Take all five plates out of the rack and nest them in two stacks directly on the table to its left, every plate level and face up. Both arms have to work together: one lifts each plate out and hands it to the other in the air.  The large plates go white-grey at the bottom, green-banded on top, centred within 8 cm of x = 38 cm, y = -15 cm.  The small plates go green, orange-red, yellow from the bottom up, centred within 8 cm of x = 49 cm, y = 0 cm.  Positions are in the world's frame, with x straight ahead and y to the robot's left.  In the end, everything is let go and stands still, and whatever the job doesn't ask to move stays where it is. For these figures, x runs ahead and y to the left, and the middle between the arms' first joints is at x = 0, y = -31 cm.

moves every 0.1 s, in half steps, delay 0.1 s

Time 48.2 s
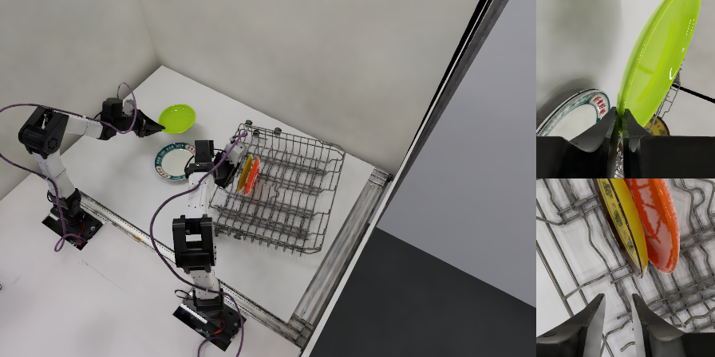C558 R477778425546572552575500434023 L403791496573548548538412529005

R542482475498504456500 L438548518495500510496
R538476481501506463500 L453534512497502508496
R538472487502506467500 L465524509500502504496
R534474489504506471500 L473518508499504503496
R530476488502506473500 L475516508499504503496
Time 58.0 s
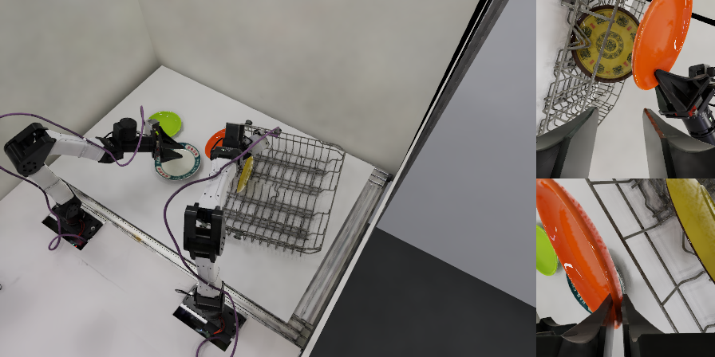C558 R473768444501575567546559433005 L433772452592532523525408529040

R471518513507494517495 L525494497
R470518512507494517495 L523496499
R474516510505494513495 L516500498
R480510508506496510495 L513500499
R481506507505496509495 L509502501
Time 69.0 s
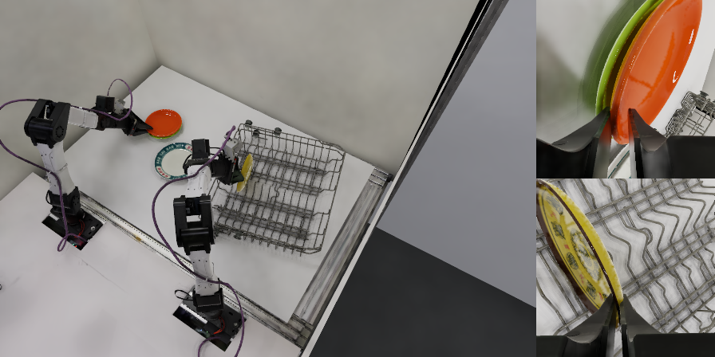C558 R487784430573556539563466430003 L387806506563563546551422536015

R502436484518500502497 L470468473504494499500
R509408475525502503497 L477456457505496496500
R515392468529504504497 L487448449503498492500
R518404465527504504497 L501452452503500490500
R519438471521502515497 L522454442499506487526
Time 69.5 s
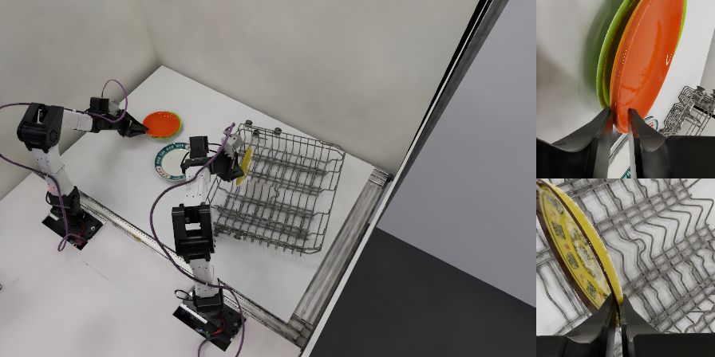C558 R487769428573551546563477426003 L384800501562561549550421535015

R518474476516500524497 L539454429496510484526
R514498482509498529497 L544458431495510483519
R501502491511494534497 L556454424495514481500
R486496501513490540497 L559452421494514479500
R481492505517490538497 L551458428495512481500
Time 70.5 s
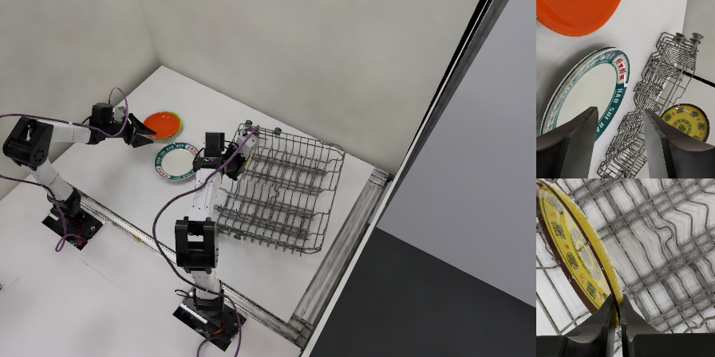C558 R488766429551567555567509427003 L400787480575552541542415531040

R460474530522492541497 L552460435495512481500
R454478537521492543497 L555460431495512481500
R452484542520492546497 L556458433496510480500
R456488541517492543497 L549464438495508483500
R452500547516492545497 L554462440497508482500
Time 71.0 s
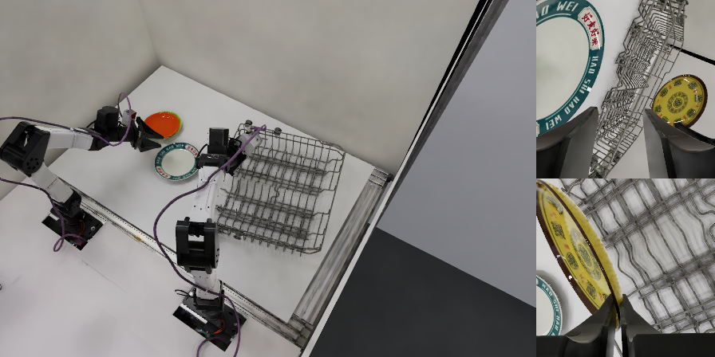C558 R481763434533571562565531431003 L411781469583545533536412529040

R446508549513492549497 L556460446497506482500
R449508546511492545497 L550466453498504484500
R448508548511494545497 L552466452498504484500
R451506545512496542497 L549468460499502486500
R454502546513496540497 L548468464499502486500
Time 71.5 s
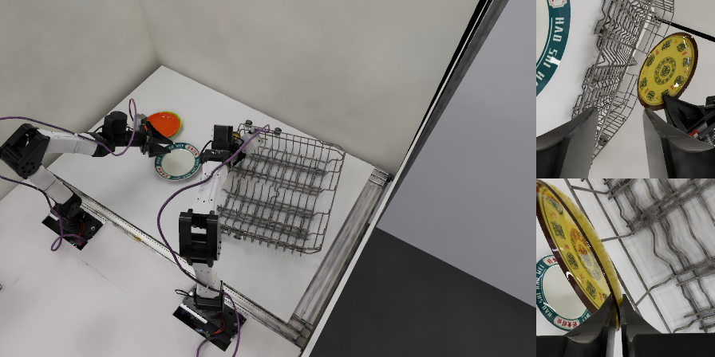C558 R473768439515576563558545432003 L422776460588539528531409528040

R463496542514496535497 L540474471499502487500
R468490540516498530497 L536478482499500487500
R476486537517498528497 L532482490500500489500
R480484536516498524497 L531486492501500491500
R481488533515498522497 L529484493501500491500
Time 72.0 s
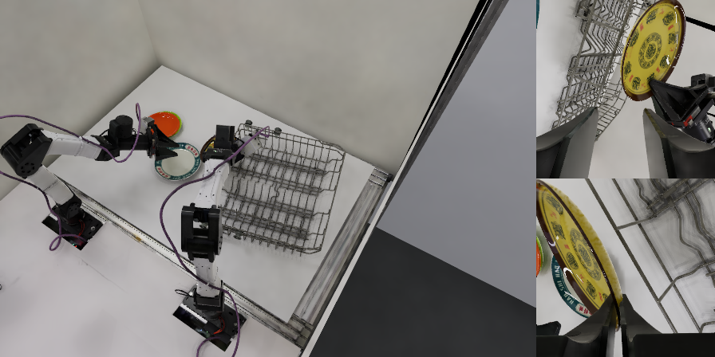C558 R468771443504576564551554433003 L428774455590536525528408528040

R484492530512498519497 L528478495501500491500
R483490528514496518497 L528478495503500490500
R485488527514496518497 L528478495501500491500
R485488527514496518497 L526482494501500491500
R488490524512498515497 L520482496501500491500
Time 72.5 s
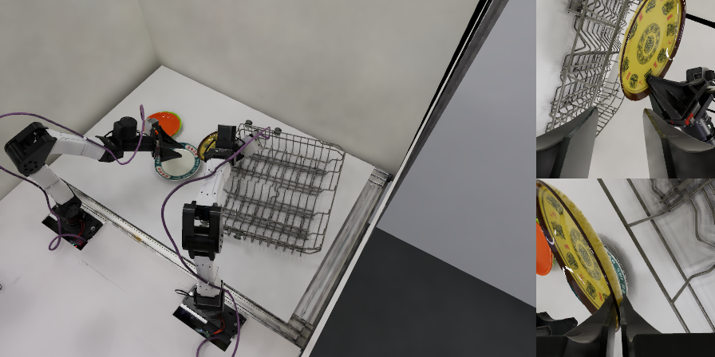C558 R467772445499576566546559434003 L432774454591534524527408528040

R489492521511498511497 L514482499502500493500
R492490518510498509497 L511482500502500493500
R493490516510498509497 L511484500502500493500
R495490515509496507497 L510486498
R493490516509496507497 L508486499
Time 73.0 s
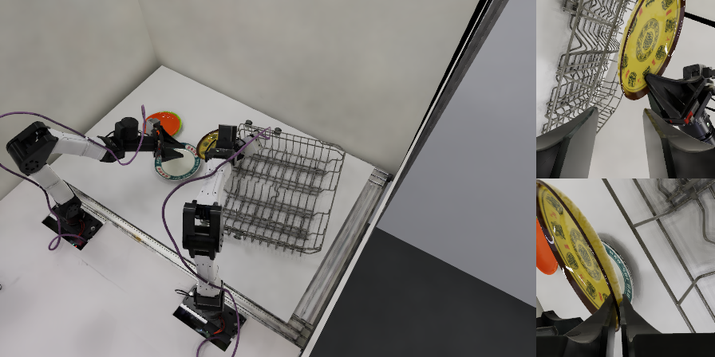C558 R466772446497575567545560434003 L433773454592532524525407528040

R494492513507496506497 L508488499
R497496508506498504497 L504490500
R498500505 L503494501
hold
R499504498
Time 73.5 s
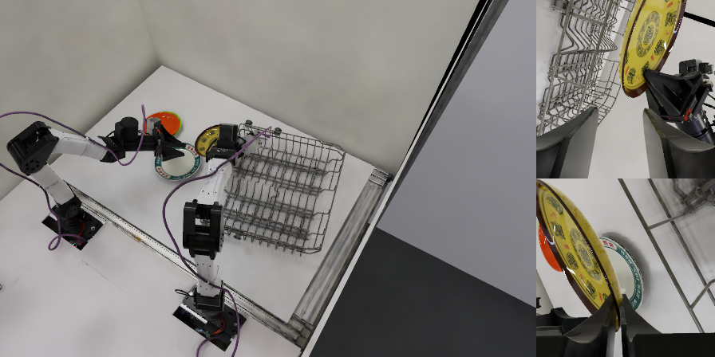C558 R465770448494571570544565438003 L434771454592530524523407527040

R500506494
R500508494
R500508494
R500506494
R500504496
R501502497
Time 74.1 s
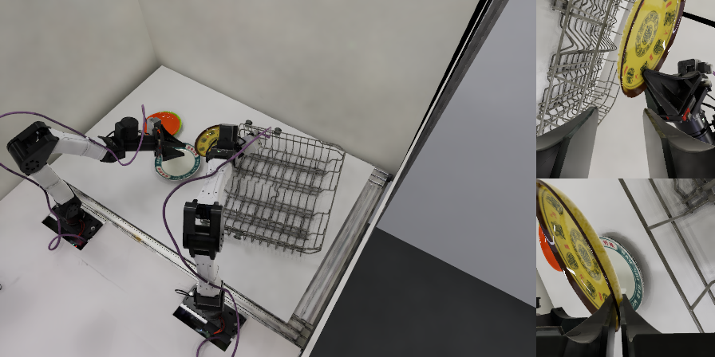C558 R465771448494572569544564437003 L434771454592530524523407527040

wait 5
L513506499499502503500
L526510501497504503500
L545516504497506503500
L553522505496508506500
L552522508498506505500
L550520508497506503500
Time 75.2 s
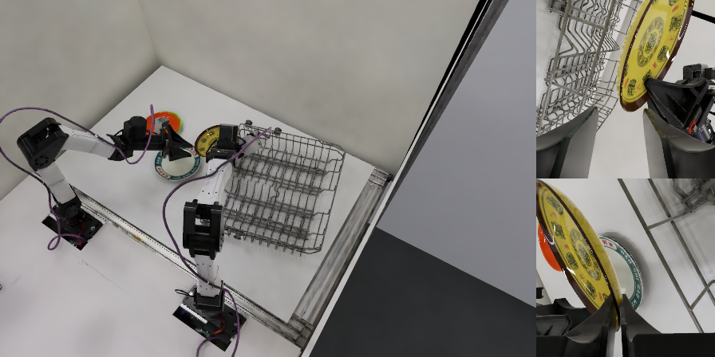C558 R465771448494572569544564437003 L442774455593532520526407528040

L536516505
L526512505
L511506502499502503460
L504500500500500500460
L500498500500500500473
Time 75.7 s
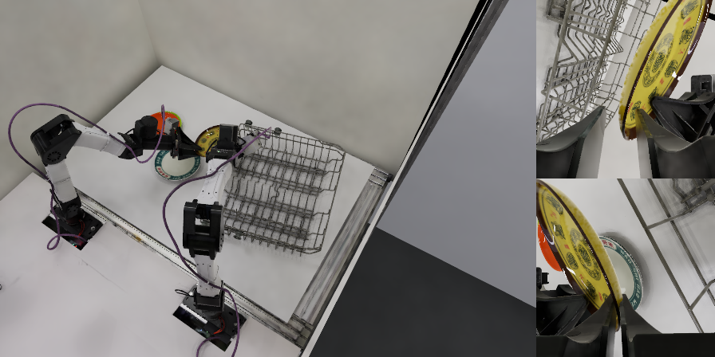C558 R465771448494572569544564437003 L447776456593533518527408527003

hold
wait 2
R499498498498500501521
R499498498500500500521
R499498498500500500519
hold
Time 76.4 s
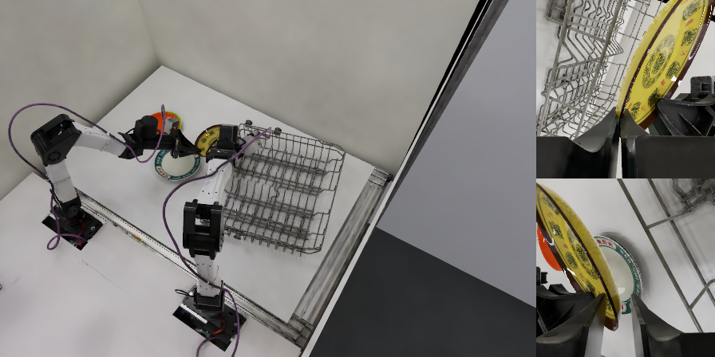C558 R465771448494572569544564437023 L447776456592533519528408528003

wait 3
R500496496
R502492493
R501490491 L492500512501498502498
R502486489 L485500523
R501480485504500500500 L465506544500494506498
R501474480 L448510559502492510498
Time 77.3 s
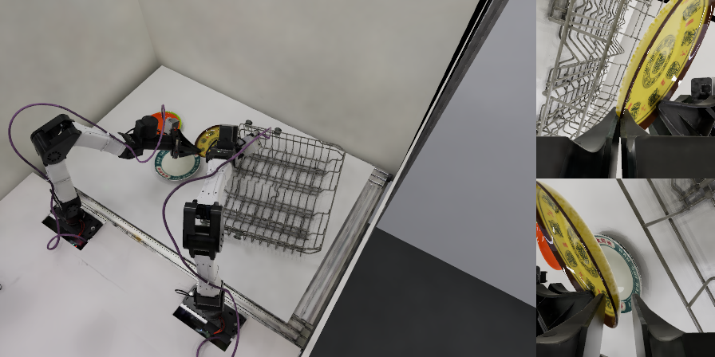C558 R465771447494572569544564437023 L447777457592534519528409529003

R501476480506502500500 L443508563502492510498
R503474480506502498500 L434508562504494511498
R505476479 L431506555506496510498
R505474479506502498500 L428504547508498510498
R509474473 L426504546508498510498
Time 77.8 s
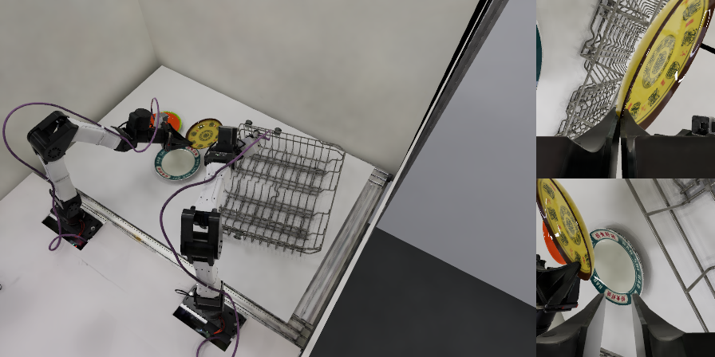C558 R465766443494570571543566439023 L435782471586542527533412533003

R510476466 L422508543509498512498
R510476466 L421514539507498512498
R511480463 L418520536506498515498
R511484461 L417522535505496513498
R513488461 L417520535505496513498
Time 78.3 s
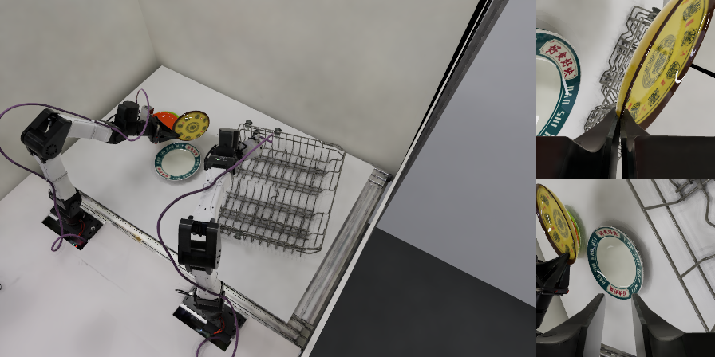C558 R467761437496569573542567439023 L420786482580548535537414534003

R513490461 L419520534505496513498
R512490459497494499500 L419518536506498515498
R512492459497494499500 L421518535506498515498
R512494459497494499500 L421518535506498515498
R511496461499494496500 L425516538507498512498
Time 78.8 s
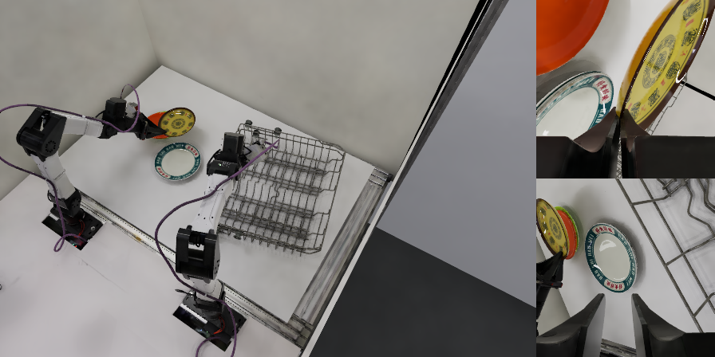C558 R471758430497569572540567438023 L404791491572555542542417537003

R508498465497492497500 L433514537506498510498
R504500473499492496500 L449510529505500509498
R504500477499492498500 L460510524505502507498
R503504480499492498500 L468510521505502507498
R502502482497494499500 L469510521503502507498
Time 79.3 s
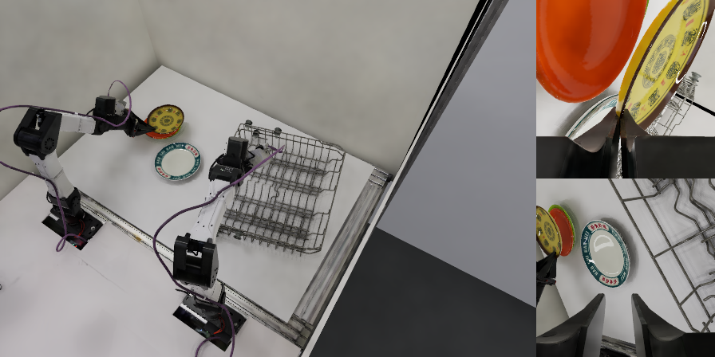C558 R473757426497569572541567438023 L394794497566558547545419537003

R501502485499494498500 L471508520502502506498
R498502488499494498500 L475506518
R498502490499494498500 L479506517503502503498
R501502491499494498500 L480506514503502503498
R501502491499494498500 L482504514
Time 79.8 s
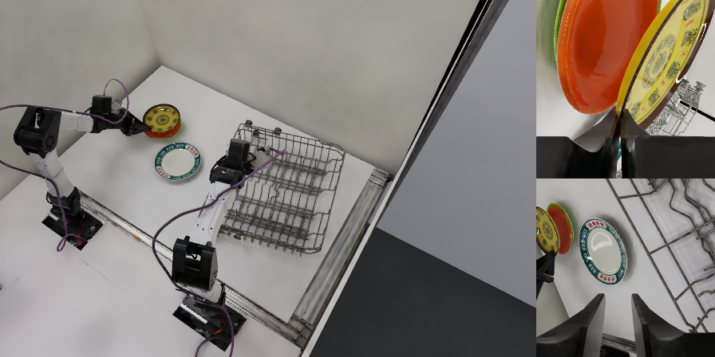C558 R474756424496569572541567438023 L389796499564560549546420538003

R500502489499494498500 L481504516503502503498
R499502492499494498500 L484502515
R497502493499494498500 L489500511
R496504495499494498500 L493498509
R496504495499494498500 L494498507
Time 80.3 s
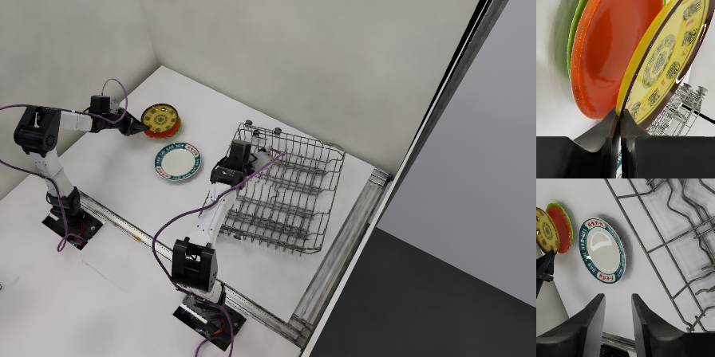C558 R475756423496569572541567438023 L388797500563560549547420538003

R497504497499494498500 L495498508
R497504497 L494498507
L496498506
hold
L503498497
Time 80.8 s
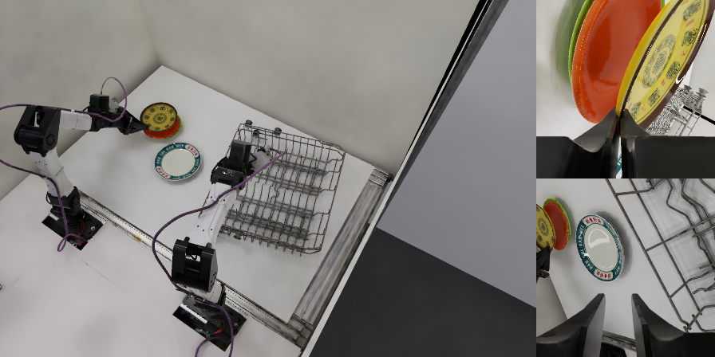C558 R474756423495570572543566439023 L386796502562560550548420537003

L505498496
L503498497
hold
hold
hold
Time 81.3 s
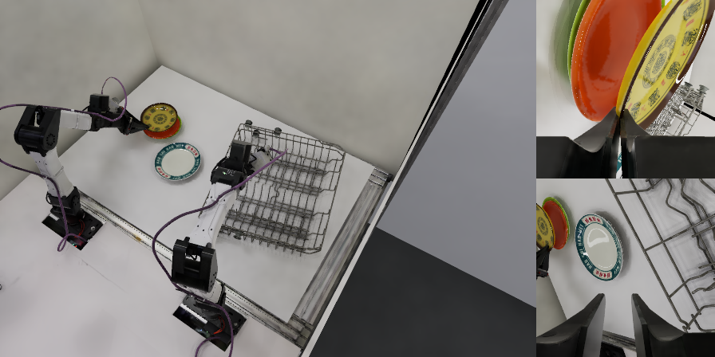C558 R474756422495570572543566439023 L387796501563560549548420536003

hold
L503510503494498502498
L507520506490498506498
L507532508486498508498
L505542507484496508498
L503542501486496508498
L501536497490496506498
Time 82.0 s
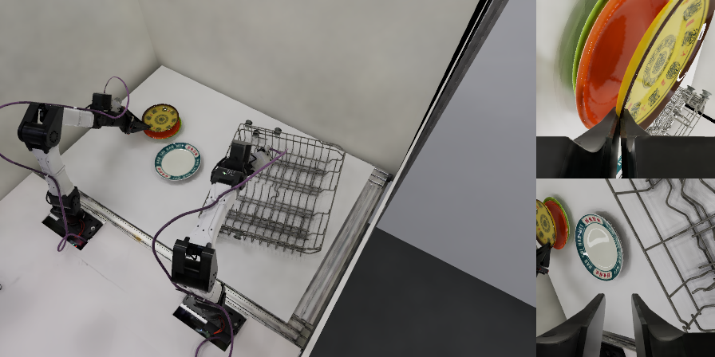C558 R474756422495570572543566439023 L387801503562564545549423541003

L501522497493496505498
L502510499498496505498
L503506501500496504514
L503506501500496504512
L503506501500496504511
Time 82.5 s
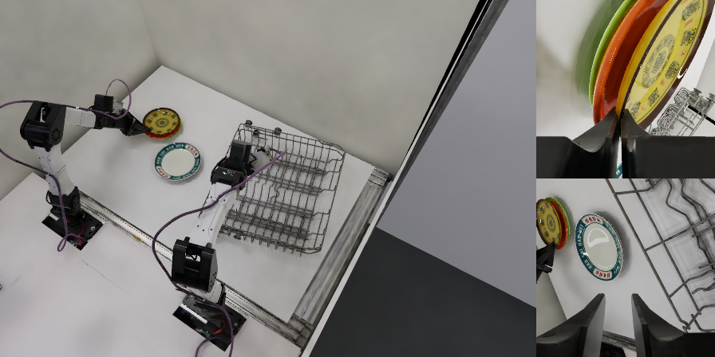C558 R474756422495570572543566439023 L387803502562565544549424543014

L503506501
L503504501
hold
L492496497
L486488492500496500500
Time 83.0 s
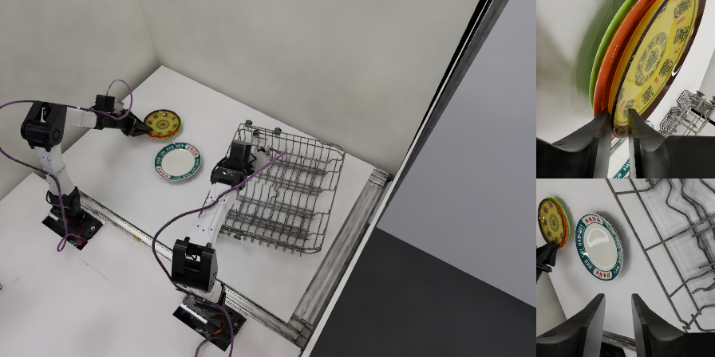C558 R474756422495570572543566439023 L387803502560566544551425543015

L471472481504492499500
L456456470507490497500
L445420457507490497500
L438394458506492498500
L447382463501496497526
